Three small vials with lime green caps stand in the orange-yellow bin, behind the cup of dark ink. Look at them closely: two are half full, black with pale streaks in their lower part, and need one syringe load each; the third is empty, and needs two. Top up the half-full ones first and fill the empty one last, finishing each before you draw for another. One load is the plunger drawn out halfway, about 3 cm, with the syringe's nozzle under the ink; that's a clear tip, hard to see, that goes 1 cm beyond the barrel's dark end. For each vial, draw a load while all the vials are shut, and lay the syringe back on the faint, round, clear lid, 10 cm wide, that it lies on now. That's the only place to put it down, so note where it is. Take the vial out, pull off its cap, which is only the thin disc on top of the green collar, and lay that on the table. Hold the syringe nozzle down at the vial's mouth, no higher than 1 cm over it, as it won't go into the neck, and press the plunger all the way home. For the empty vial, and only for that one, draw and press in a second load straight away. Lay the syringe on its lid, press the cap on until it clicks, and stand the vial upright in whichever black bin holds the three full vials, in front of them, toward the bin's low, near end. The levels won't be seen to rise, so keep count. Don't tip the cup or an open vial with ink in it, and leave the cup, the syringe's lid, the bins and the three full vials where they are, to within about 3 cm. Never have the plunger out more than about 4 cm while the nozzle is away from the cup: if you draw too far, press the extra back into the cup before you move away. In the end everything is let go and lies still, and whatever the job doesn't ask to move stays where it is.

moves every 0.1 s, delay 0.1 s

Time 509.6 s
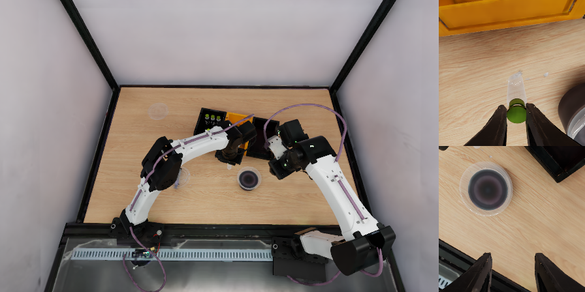C560 R549692337485597521583501556035 L512726360503600508595499468015

L500503500
L500503500
L500503500
L500503500
L500503500
L500502500
L500502500
L500502500
L499502499
L499502499
L499502499
L497506497498500503490
L496509495497500504490
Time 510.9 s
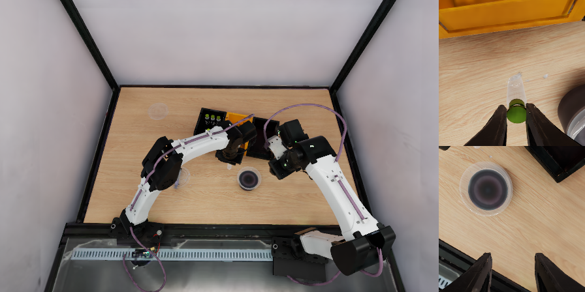C560 R549692337485597521583501556035 L512726361503600508595499468015

L494514494496500505490
L491519491494500506490
L488525489493500508490
L485531486491500510490
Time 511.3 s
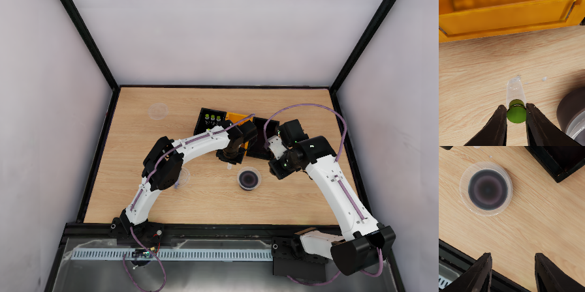C560 R549692337485597521583501556035 L513727361503600508595500468015

L483537484490500511490
L480541481489500512490
L480540482489500512490
L480540482489500512490
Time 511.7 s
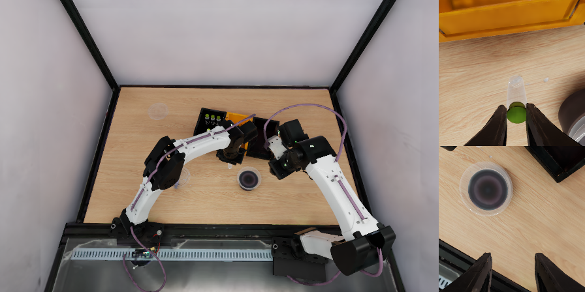C560 R549692337485597521583501556035 L512728361502600508595501468015

L484530486491500509490
L488521488494500507490
L491514491496500504490
L495506493497500502490
L496502496498500501490
L498497497500500500490
L498498497
L498498497
L497498497
L497498497
L497498497
L497498497
L497498497
L497498497
L497498497
L497498497
L497498498
L497498497
L497498498
L497485497
L497472497
L497454497
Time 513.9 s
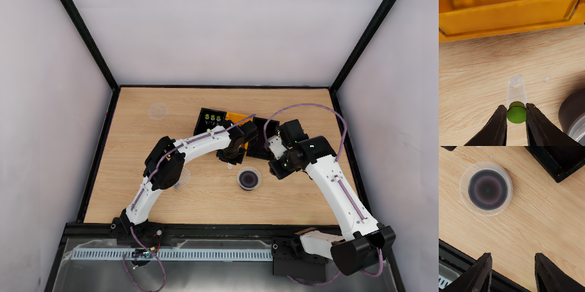C560 R549692337485597521583501556035 L512727361501600507595501468015

L499436498501500498490
L492427507503500495490
L482428512504500494490
L469446519503500496490
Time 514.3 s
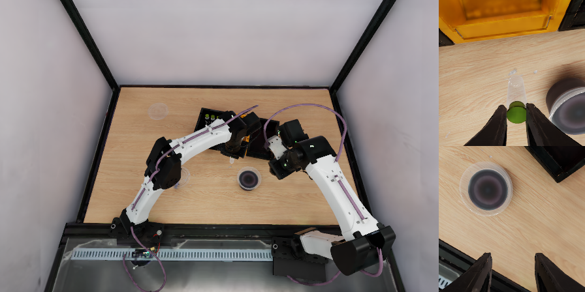C560 R549692337485597521583501556035 L514715363503600509595500468015

L462456529503500497490
L463460532504501495490
L466461533505502494490
L469464532506503493490
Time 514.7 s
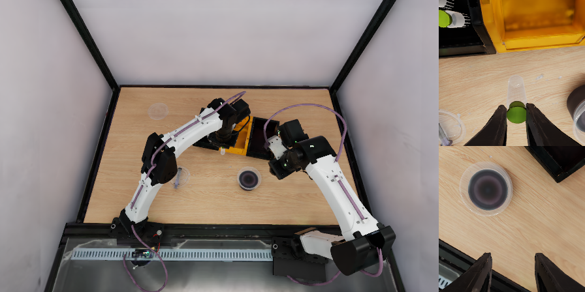C560 R549692337485597521583501556035 L503711372500600507595502470015

L472464531506504493490
L472466533507504493490
L474467533507504492490
L477471529506503493490
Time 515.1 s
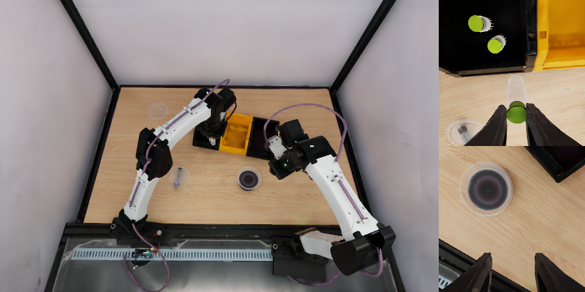C560 R549692337485597521583501556035 L493710382500600509595502470015

L484474523505503493490
L490480518504503494490
L494489512502504495490
L495494509501503496490
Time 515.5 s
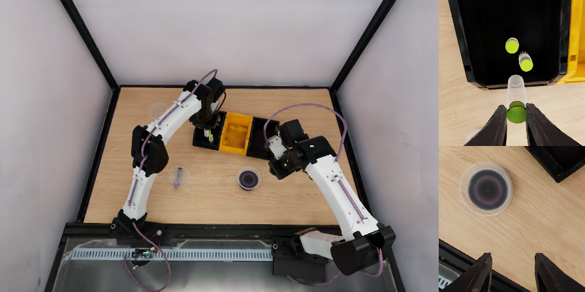C560 R549692337485597521583501556035 L487708390502599512595502470015

L495494509501502496490
L495491508502502495490
L496490507502501495490
L497490508502501495490
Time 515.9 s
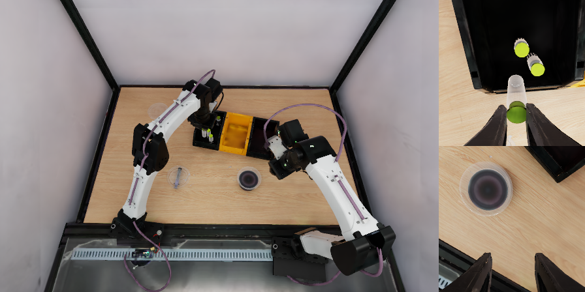C560 R549692337485597521583501556035 L484711392500600510595503468015

L498492507502501495490
L498493507502501495490
L500490506502501495490
L501488505502501495490
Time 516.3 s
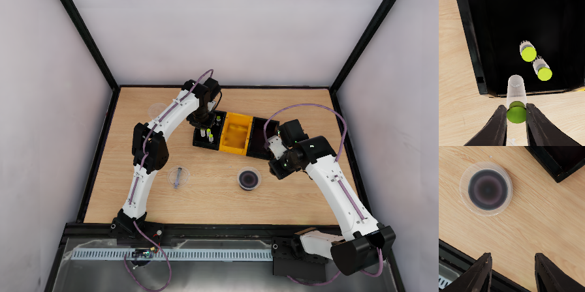C560 R549692337485597521583501556035 L483712393500600509595503468015

L501488503502501495490
L502486503503501495490
L502483503503501494490
L502482503503501494490
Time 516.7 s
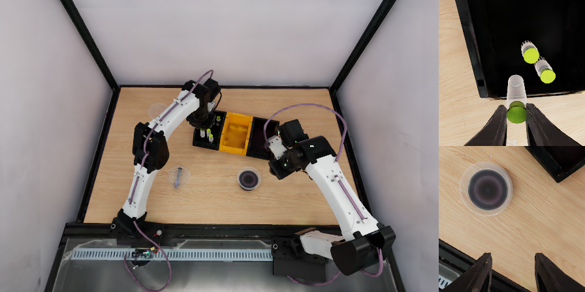C560 R549692337485597521583501556035 L483713393499600508595503468015

L502483503503500494490
L502483503504500495490
L502483502504500496490
L502484501504500497490
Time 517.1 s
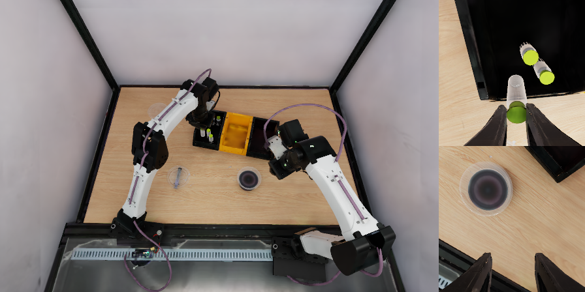C560 R549692337485597521583501556035 L483713394502600508595500468015

L501487500503500498490
L500494500
hold
L500504500
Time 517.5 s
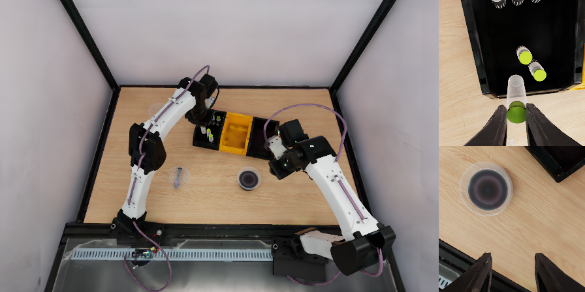C560 R549692337485597521583501556035 L483708394506599512595499468015

L500505499
L499505499
L500505499
L500505499
L499505499
L499504499
L500504499
L500502500
L500502500
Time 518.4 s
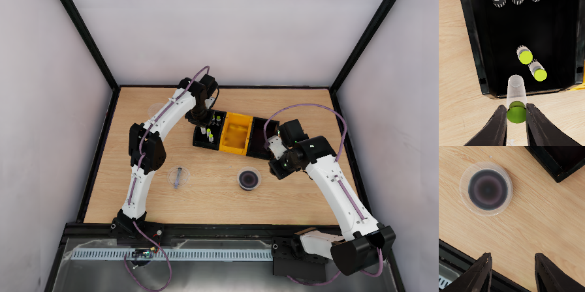C560 R549692337485597521583501556035 L483709394505599511595499468015

L500509500498500501490
L501517500
L501527500497500502490
L501534500496500503490
L502526502498500502490
L503526503
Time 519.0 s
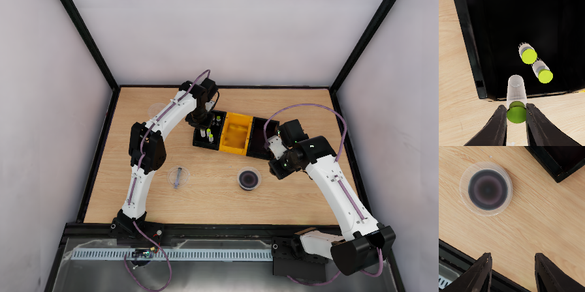C560 R549692337485597521583501556035 L483714393504600509595499468015

L503525502
L502525502
L503521502
L503518503
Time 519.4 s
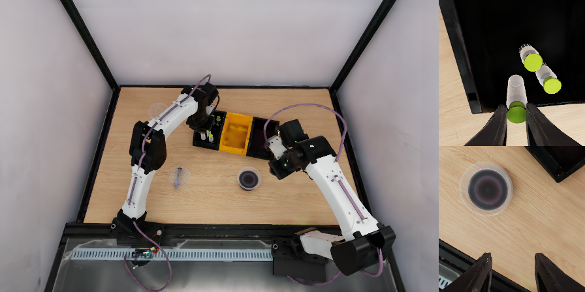C560 R549692337485597521583501556035 L483720393503600508595500468015

L503516502
L502515502
L502515501
L502516500
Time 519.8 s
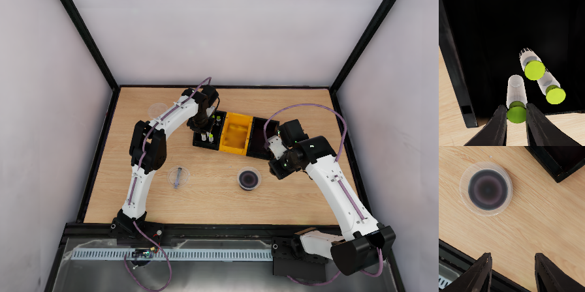C560 R549692337485597521583501556035 L483723394504600509595499468015

L502513500
L501511500
L501509500
L501509499
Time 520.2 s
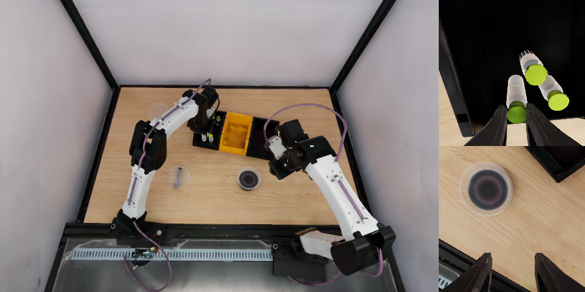C560 R549692337485597521583501556035 L483724394504599509595499468015

L501508499
L500508499
L500508498
L500507498
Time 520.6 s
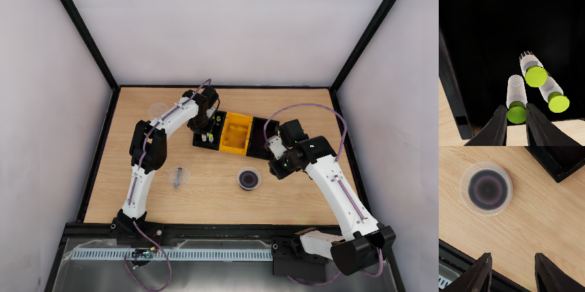C560 R549692337485597521583501556035 L483725394504600509595499468015

L501504499
hold
hold
hold
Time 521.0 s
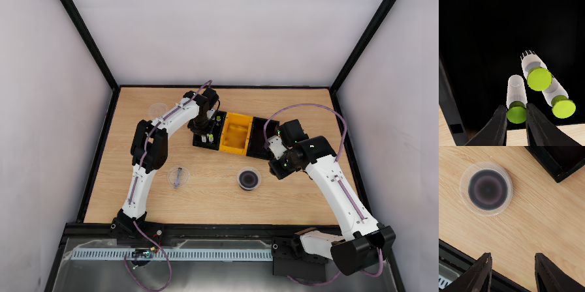C560 R549692337485597521583501556035 L483727394503600508595500468015

hold
L500499501500500500514
L500499501500500500512
L500499501500500500511
hold
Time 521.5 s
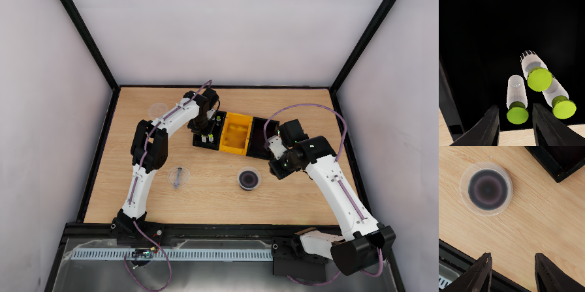C560 R549692337485597521583501556035 L483727394503600507595500468026

L500497501
L500497501
L500492501502500499500
L501487501503500498500
L501480502504500498500
L501474502505500497500
L501461502507500495500
L501450503510500494500
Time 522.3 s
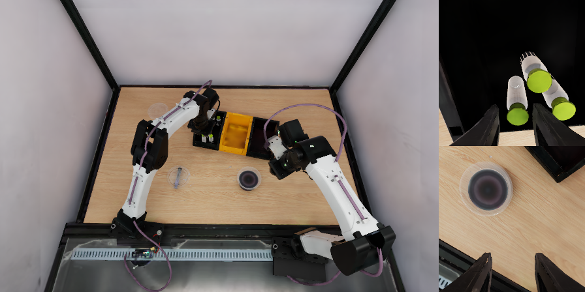C560 R549692337485597521583501556035 L483727394503600508595500468026

L502431503515500491500
L502417502518500489500
L501430501515500491500
L500452499510500494500
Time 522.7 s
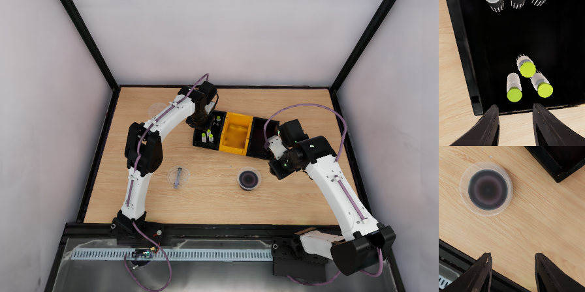C560 R549692337485597521583501556035 L484713395509598518594497467026

L499476499505500497500
L498490498
L498491498
L499491497
L499491497
L499491498
L498492498
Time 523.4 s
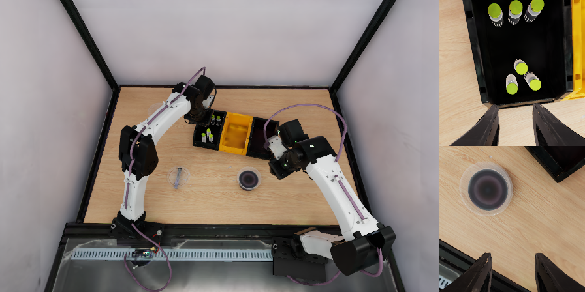C560 R549692337485597521583501556035 L484705395512596524594496467026

L498495498
L499499498
L500503499
L500504500
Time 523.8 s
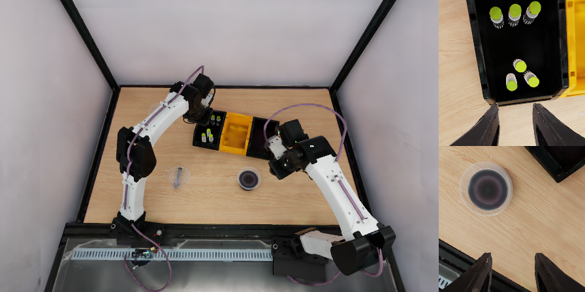C560 R549692337485597521583501556035 L484703395513596525594496467026

L500503501
L500503501
L501503501
L501503500
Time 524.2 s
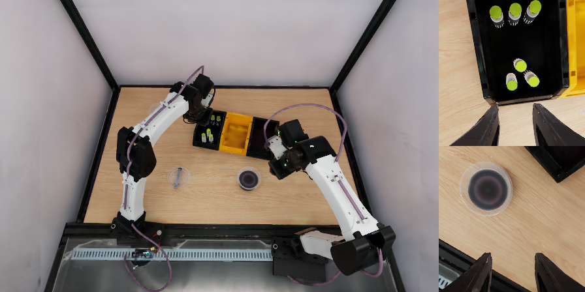C560 R549692337485597521583501556035 L484703395513596525594496467026

L501503501
L500503501
L500503501
L500503501
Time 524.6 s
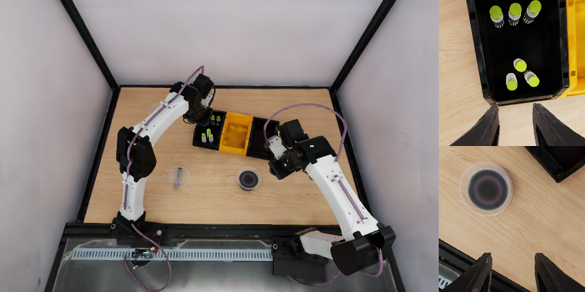C560 R549692337485597521583501556035 L484703395513596525594496467026

L501503500
L501502500
L501503500
L500502501
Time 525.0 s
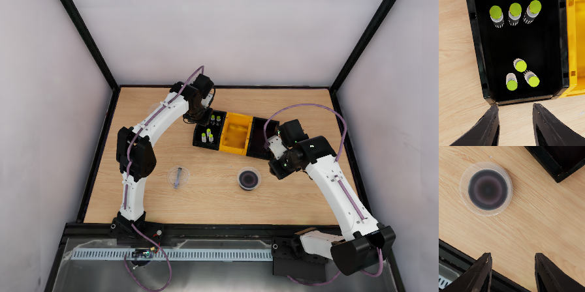C560 R549692337485597521583501556035 L484703395513596525594496467026

L500502501
L500502501
L501502500
L501502500
L500502501
done
